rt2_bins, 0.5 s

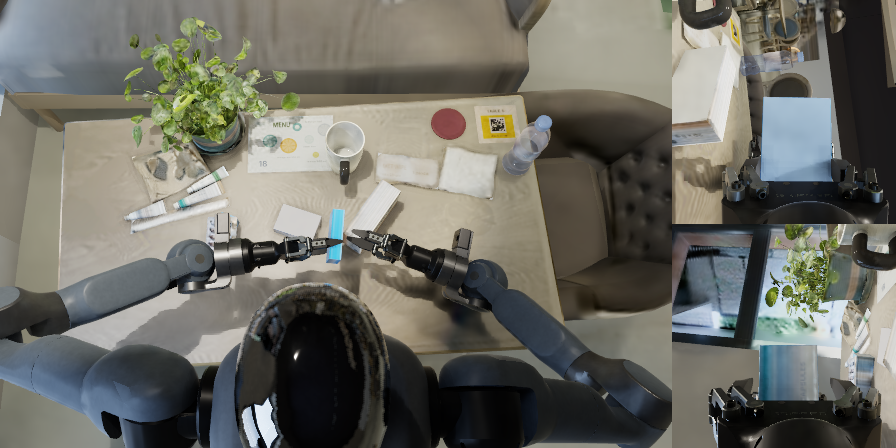R 333 -56 176, 31 94 12, 12 9 -99, 84. L 312 -25 178, 15 -99 -8, -11 -10 99, 71. Camera 6 -15 1267, 31 -1 -95, 0 -100 1

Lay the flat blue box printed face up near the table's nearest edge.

0 135 149 132 128 129 128 77 128 128 128 128 128 128 90
